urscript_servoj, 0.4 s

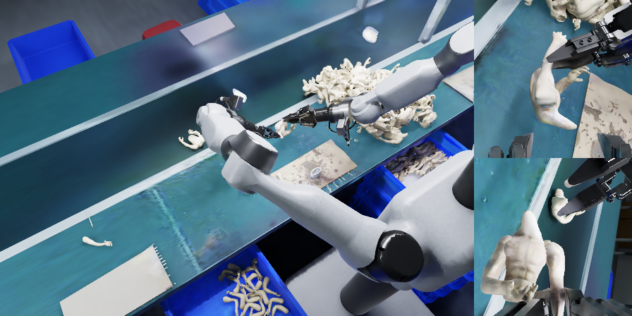R joints -128 -59 60 103 22 -9 26, 605 -9 140, 66 62 -42, 29 30 91, 12. L joints 132 63 -63 -62 -104 14 66, 567 75 144, -11 -75 -66, -86 -26 44, 59. Camera -40 591 1137, 49 -29 -82, -53 -85 -2
servoj([-2.2409, -1.0238, 1.0462, 1.7976, 0.3822, -0.1567, 0.4477]) # right
rq_move(220) # right
servoj([2.3018, 1.0972, -1.1058, -1.0828, -1.8087, 0.2371, 1.1500]) # left
rq_move(82) # left

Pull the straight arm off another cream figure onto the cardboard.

servoj([-2.2223, -1.0136, 1.0149, 1.8236, 0.3251, -0.1714, 0.4741]) # right
rq_move(255) # right
servoj([2.3227, 1.1183, -1.1164, -1.0343, -1.7969, 0.2092, 1.1866]) # left
rq_move(81) # left
